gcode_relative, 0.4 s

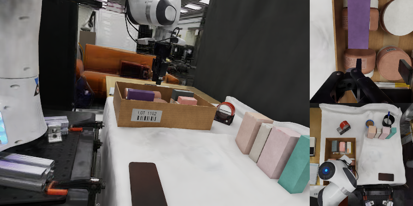R 432 309 192, -2 -1 -100, -2 100 -1, 62. Camera 183 -450 347, 31 90 -31, 95 -27 19

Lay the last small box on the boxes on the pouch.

G91 G1 X-32.0 Y-16.0 Z-10.2 A0.0 B0.0 C0.0 S61.6
